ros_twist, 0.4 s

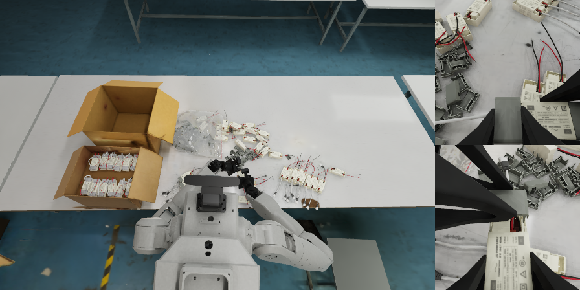R 439 -187 90, 75 20 -63, 25 -97 -1, 39. L 487 -167 119, 21 -79 -58, -97 -25 0, 24. Camera -90 -16 1428, 50 0 -87, 3 -100 2

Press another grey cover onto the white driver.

right_twist: {linear: {x: 0.000, y: 0.000, z: 0.000}, angular: {x: 0.00, y: 0.00, z: 0.00}}
right_gripper: {position: 0.000}
left_twist: {linear: {x: 0.000, y: 0.005, z: 0.003}, angular: {x: 0.00, y: 0.00, z: 0.00}}
left_gripper: {position: 0.000}
